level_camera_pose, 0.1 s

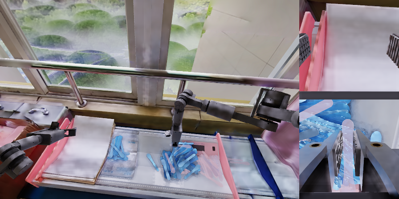R 158 739 409, 6 100 -1, 11 0 99, 12. L -419 647 439, 2 69 72, 100 1 -4, 81. Base. Camera 808, 2 69 72, 100 -3 0
R539685352506600499511500599012 L395662360502569572600501496081 B500500500

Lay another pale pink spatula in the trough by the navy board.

R542684352506600499511500599011
